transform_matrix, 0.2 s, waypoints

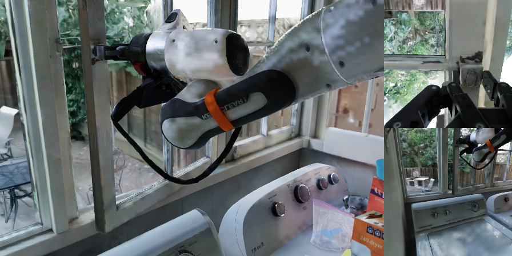R 817 17 649, 99 16 -1, -16 99 0, 36. Camera 127 389 679, 71 -65 -27, -68 -73 0
matrix: -0.007 -0.164 0.986 0.817 0.000 0.986 0.164 0.017 -1.000 0.001 -0.006 0.649; gripper: 0.036

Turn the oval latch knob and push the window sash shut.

matrix: -0.007 -0.163 0.987 0.817 0.000 0.987 0.163 0.017 -1.000 0.001 -0.007 0.649; gripper: 0.000
